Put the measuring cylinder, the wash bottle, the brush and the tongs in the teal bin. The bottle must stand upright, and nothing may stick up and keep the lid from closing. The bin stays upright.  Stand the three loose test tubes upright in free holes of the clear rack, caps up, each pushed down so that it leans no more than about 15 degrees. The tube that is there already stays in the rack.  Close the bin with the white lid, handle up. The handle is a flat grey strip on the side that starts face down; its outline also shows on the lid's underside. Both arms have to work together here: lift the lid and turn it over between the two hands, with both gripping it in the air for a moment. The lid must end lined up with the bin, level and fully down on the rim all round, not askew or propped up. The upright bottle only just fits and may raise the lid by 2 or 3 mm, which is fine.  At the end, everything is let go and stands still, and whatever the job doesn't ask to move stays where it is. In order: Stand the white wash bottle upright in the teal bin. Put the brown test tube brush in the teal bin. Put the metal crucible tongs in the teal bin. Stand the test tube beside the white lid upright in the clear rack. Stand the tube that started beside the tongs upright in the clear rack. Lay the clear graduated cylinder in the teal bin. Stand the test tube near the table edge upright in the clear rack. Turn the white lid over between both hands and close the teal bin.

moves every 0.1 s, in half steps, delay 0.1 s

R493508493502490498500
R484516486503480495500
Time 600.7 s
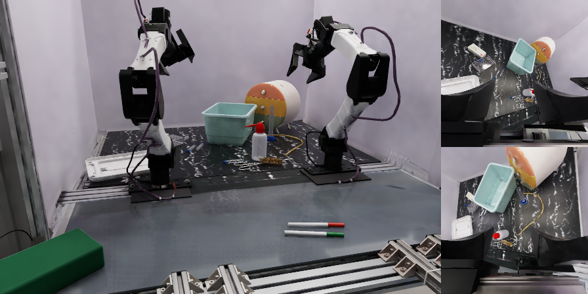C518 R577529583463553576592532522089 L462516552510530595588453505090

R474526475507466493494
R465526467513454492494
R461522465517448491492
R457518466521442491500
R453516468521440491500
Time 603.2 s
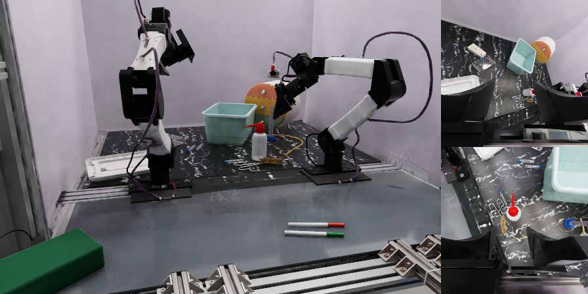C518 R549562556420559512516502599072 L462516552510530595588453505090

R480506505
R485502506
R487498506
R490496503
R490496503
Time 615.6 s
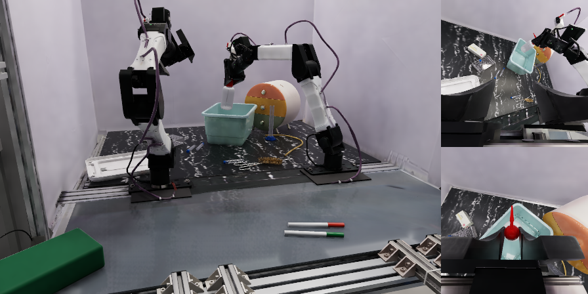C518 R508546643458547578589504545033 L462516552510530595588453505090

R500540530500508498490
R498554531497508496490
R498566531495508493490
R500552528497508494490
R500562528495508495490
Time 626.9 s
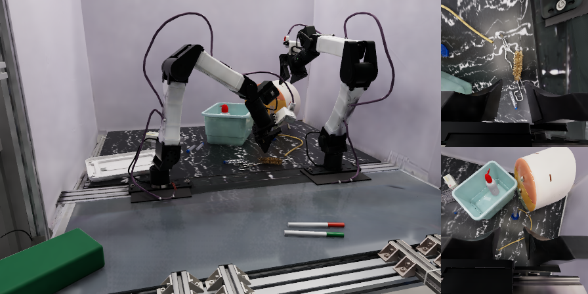C518 R569536606456551574586501551058 L544589541550584521498526403054

R488488471505488503500 L511498492
R490488471505488503500 L511498492
R488488473505488503500 L511498492
R490486473505490503500 L511496492
R488486473505490503500 L511496492
R488486473505490503500 L511496492
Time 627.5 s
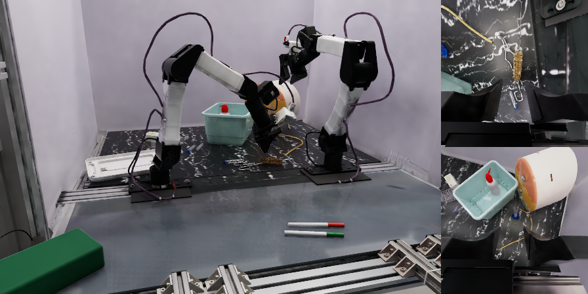C518 R569536606456551574586501551058 L544589540550584521498525403054

R488486473505490503500 L509494495
R488486473507490503500 L509494495
R488486473507490503500 L510494497
R490488475505490503500 L508494497
R489490479504490501500 L508494499
R490494483502490502500 L508494499
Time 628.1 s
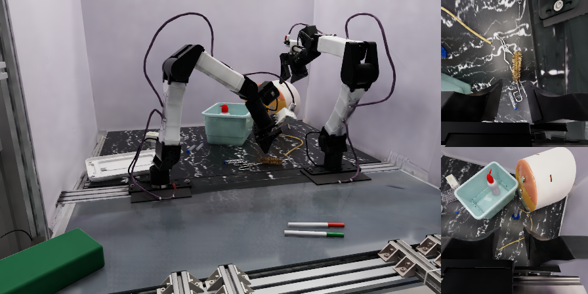C518 R569535605455550574586501551058 L544590540550584520497525403054

R490494483502490502500 L508494499
R490494483502492502500 L508494499
R490494483502492502500 L508494499
R490494485502492502500 L508492499
R490494485502492502500 L506492499
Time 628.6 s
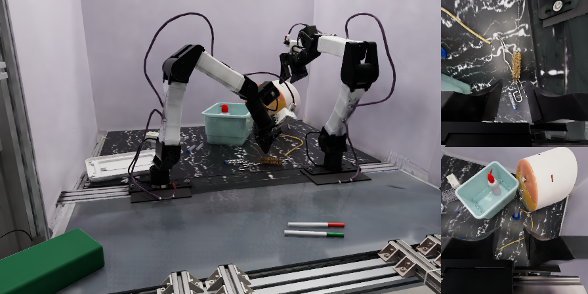C518 R569535605454550574585501552058 L545589540550584519497524403054

R490494483502492502500 L504494499
R490494485502492502500
R490494485502492502500
R490494485502492502500
R490494485502492502500 L508520503
R490494485502492502500 L515540504
R492494485502492502500 L515542504
R494494487502494502500 L512548502
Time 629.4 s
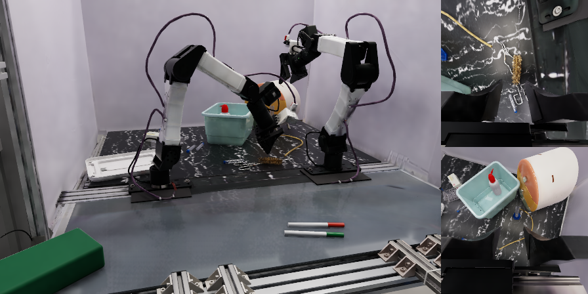C518 R568534604453549573585501553058 L547592540551584519496524403054

R497498490 L506544501
R497502494 L504544501
R498504498 L500548498
L495546497
L493542495
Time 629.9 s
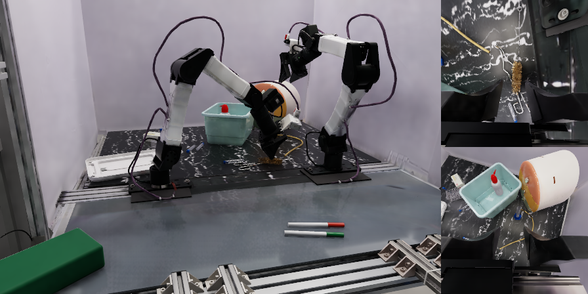C518 R568534603452549573584502555058 L551597541553583520496525403054

L492538497
L490538497
L487540496
L485538494
L483532494499498506500
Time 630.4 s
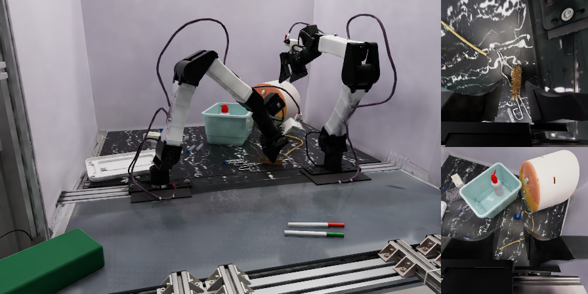C518 R568534603452549573584502555058 L552600542553583520496525403054

L483526494
L483522494
L483522494499498506500
L481522495499498506500
L481522495499498506500
L481522495499498506500
L481522495499498506500
L479522495499498506500
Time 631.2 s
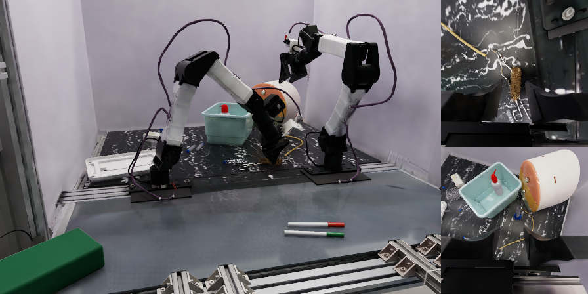C518 R568534603452549573584502555058 L552601542553582520496526403054

L481520495499498506500
L488512498
L494504501
L494504501
L494504501
L494504501
L494504501
L494504503
L494504501
L494504503
L494504503
L494504503
L494504503
L494504503
L494504503
L494504503
L494504503500498502460
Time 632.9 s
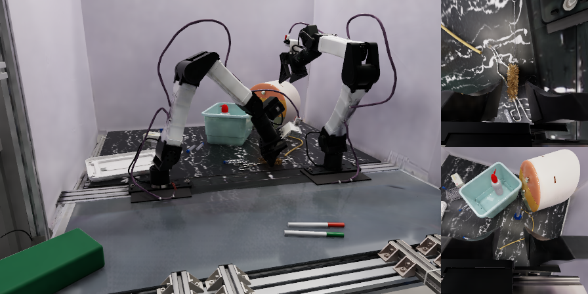C518 R568534603452549573584502555058 L550603541552584519496524403054

L496502501500498500460
L498502500500498500460
L498500500500498500483
L498500500500498500485
L498500500498498500485
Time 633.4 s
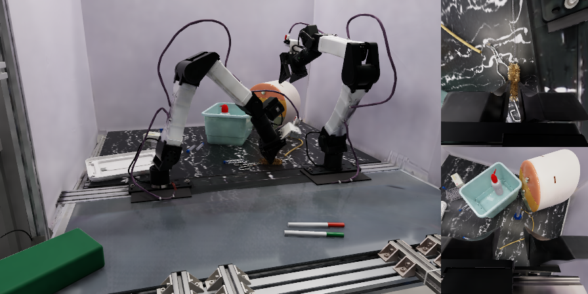C518 R568534603452549573584502555058 L550603541552584519496525403016

L498500500498498500485
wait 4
L498470500
L498440500
L487400510500494498490
L481364523499488494490
L468334543500478486490
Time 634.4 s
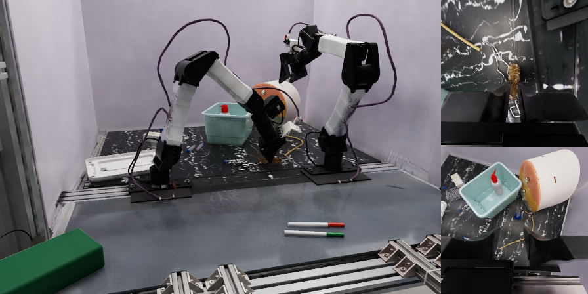C518 R568534603452549573584502555058 L549595541550585519498523403016

L471364540500480486490
L455376549498474486490
L442396559494470489490
L431392579492466487490
L436390590495468482490
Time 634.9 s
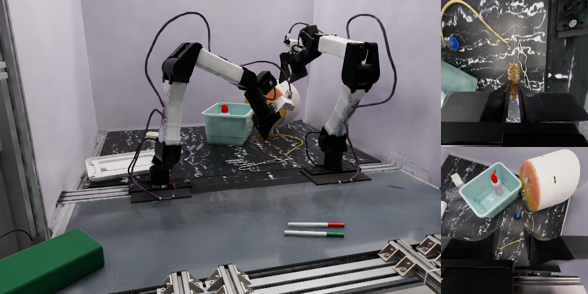C518 R568534603452549573584502555058 L540577555550582529520522404016

L447396580497474480490
L457410563495482482490
L473432538496490486490
L474436542496490486490
L473444550496488486490
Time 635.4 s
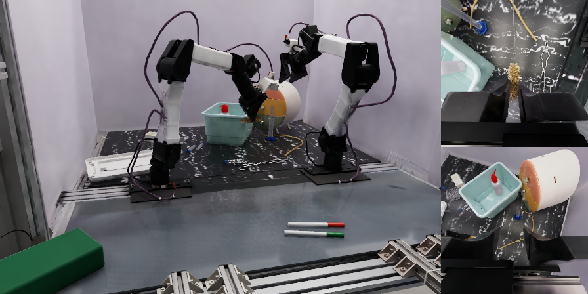C518 R568534603452549573584502555058 L533567568550579535534520408016

L467444563496486484490
L474456556496488486490
L476464556494488487490
L478466556492486487490
L474460568494482485490
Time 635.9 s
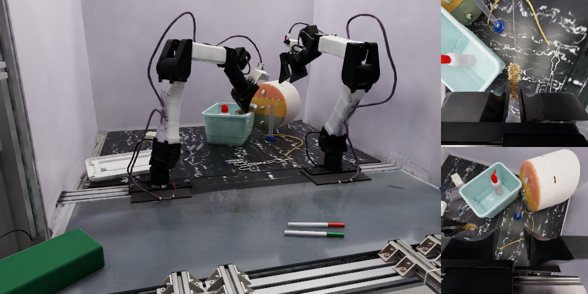C518 R568534603452549573584502555058 L526561580550577540545516412016

L476462558496484486490
L474466558496480484490
L478468560493478483490
L477468566493476481490
L471472579493468479490
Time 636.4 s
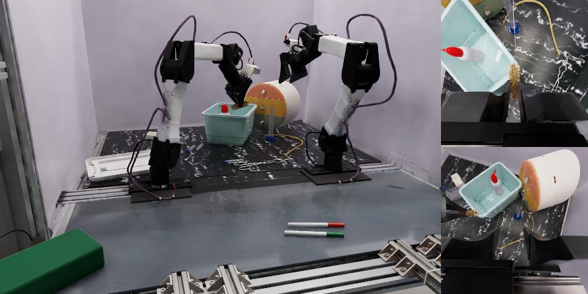C518 R568534603452549573584502555058 L521558593548574546560511421016

L472476575493466479490
L480478559495472480490
L486480555497472480490
L486480546497474482490
L489474548500474484490
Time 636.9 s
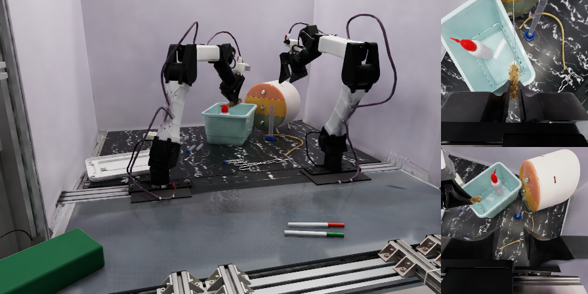C518 R568534603452549573584502555058 L516558605545573552576500435016

L487474548502476486490
L487474538505482489490
L486478532505484491490
L488476530505486491490
L491472534507486491490
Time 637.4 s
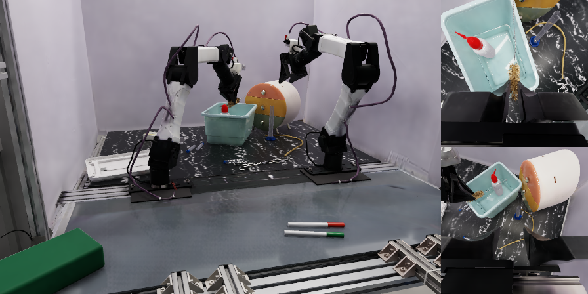C518 R568534603452549573584502555058 L515559610542572554582495443016

L491472536507486491490
L489474536507486491490
L490474532507488493490
L492474525507492495490
L493472521507494495490
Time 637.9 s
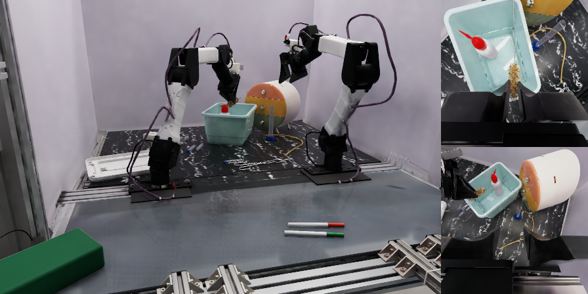C518 R568534603452549573584502555058 L514559613541572556585492448016

L494472517508496497490
L494472515508498497490
L492474515508498497490
L492476513508498497490
L492476513508498497490
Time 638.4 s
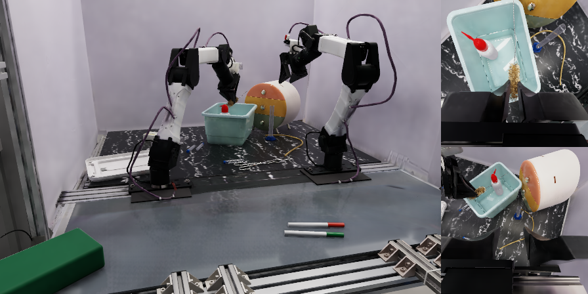C518 R568534603452549573584502555058 L514559614541571557586492449016

L494476513508498497490
L494476513508498499490
L494478513508498499490
L494476513508500499490
L495476511508500497490
L495476511508500497490
L494476513508500497490
L494476513508500499490
L494478513508498499490
L494478513508498499490
L494476513508500499490
L495478511508500497490
L495476511508500497490
L495476511508500497490
L494476513508500499490
L494478513508498499490
L494476513508498499490
L494476513508500499490
L496506515504500499490
L499534518498500502490
L499564520495500505490
L499590522489500506490
L499580518491500505490
L499572520493500505490
L499566522497500505490
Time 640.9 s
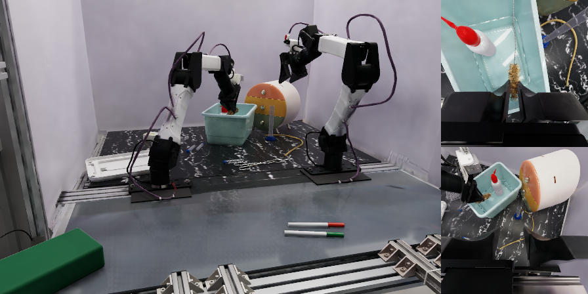C518 R568534603452549573584502555058 L514574615538578550586491450016

L499548522498500502490
L499564522497500505490
L499572520493500505490
L499560520497500505490
L499560518495500505490
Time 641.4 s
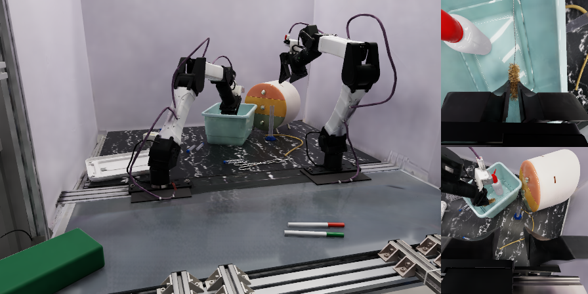C518 R568534603452549573584502555058 L515588616535582545586490451016

L499546520498500502490
L501536522500500502490
L501518522
L501512524504500499490
L502502526506500499490
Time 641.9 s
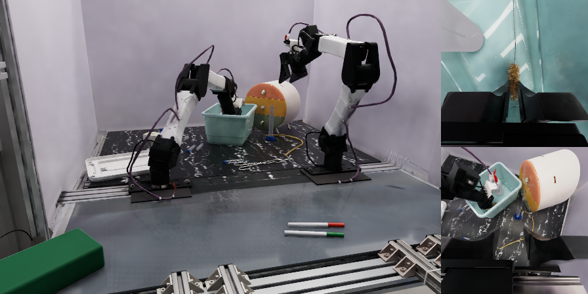C518 R568534603452549573584502555058 L515599616532586539587490451016

L504498528506500499490
L501494524506500499490
L501494522506500499490
L501494518
L501496520
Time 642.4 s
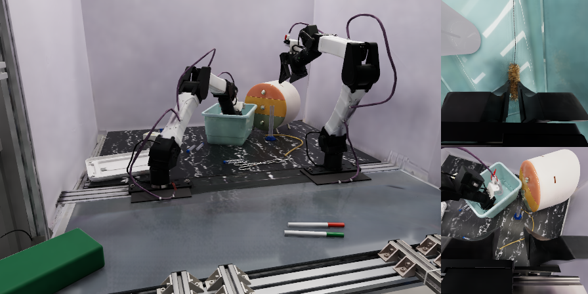C518 R568534603452549573584502555058 L515602617532587538587490452016

L501500520504500499490
L501502520
L501502518
L498502512
L497502508502500502533
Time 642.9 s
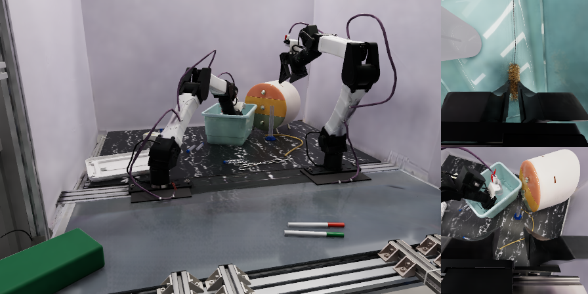C518 R568534603452549573584502555058 L516602618532586539587490451017

L497502508502500502533
L497500508502500502529
L497496510
L497492510
L499490510
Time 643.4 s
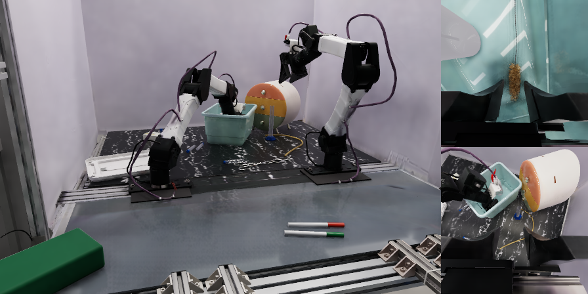C518 R568534603452549573584502555058 L516604619531587539587490452048

L499490510
L499490510
L499490510
L499490510
L499490510
L499488508
L499492506
L497494505
L497494505
L497494505
L497494505
L497494505
L497494505
L497494505
L497494505
L496496503
L496496503
L496496503
L496494503
L496494503
L496496503
L496496503
L496494503
L496496503
L496496503
L496494503
L496462501506502497500
L493430497511502494500
L491382491519502491500
L488336486525500488500
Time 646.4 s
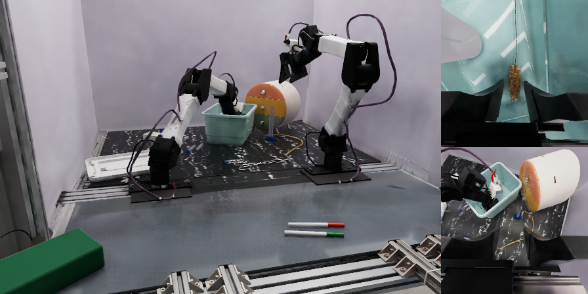C518 R568534603452549573584502555058 L515600618532586541587491452048

L491344491525500488500
L491332491529500488500
L487344482525502488500
L484346474523502491500
L483334466523504489500
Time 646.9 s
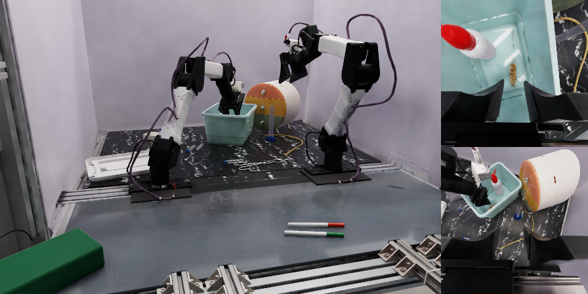C518 R568534603452549573584502555058 L515573618538575554586492450048

L489360441516514496500
L499388421508526503500
L506422416503530506500
L516460403497536508500
L525482393494540511500
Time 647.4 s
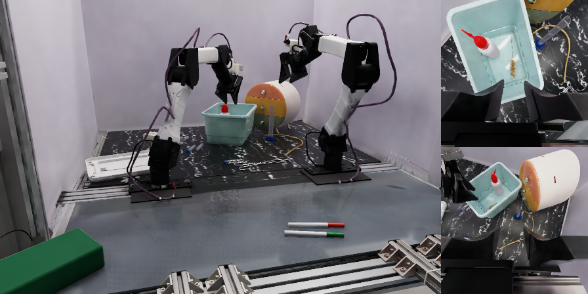C518 R568534603452549573584502555058 L513558609541574554582497442048

L529498379492544511500
L522496404493534509500
L519498406495532507500
L519500408495530507500
L521512394493534509500
